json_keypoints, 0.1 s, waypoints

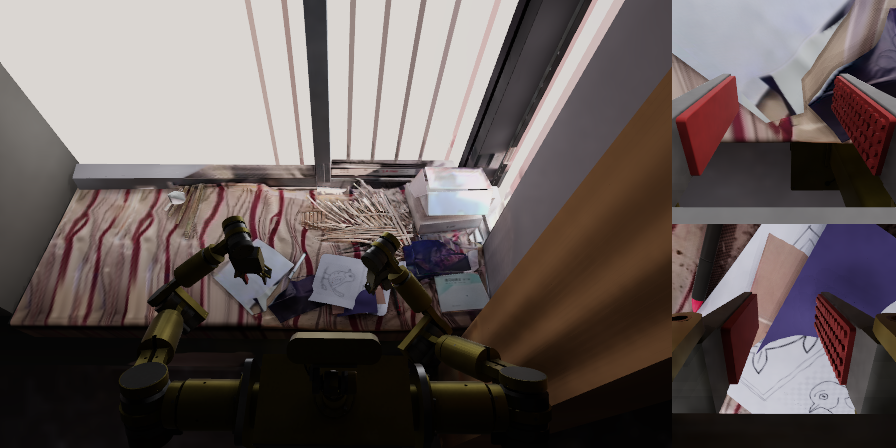R 452 -145 77, 6 1 -100, -51 86 -2, 34. L 456 284 127, 1 0 -100, -1 -100 0, 56. Camera -154 -9 1358, 57 1 -82, 1 -100 -1
{"right": {"points": [445.6, -147.0, 196.8, 466.3, -168.8, 77.5, 438.5, -122.0, 76.5]}, "left": {"points": [455.0, 284.5, 246.9, 455.9, 246.2, 127.0, 456.4, 322.7, 126.9]}}

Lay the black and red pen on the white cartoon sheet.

{"right": {"points": [445.4, -210.7, 187.0, 450.4, -236.7, 66.6, 442.0, -181.2, 67.4]}, "left": {"points": [455.5, 285.0, 247.1, 456.1, 245.5, 127.2, 456.7, 323.9, 127.0]}}
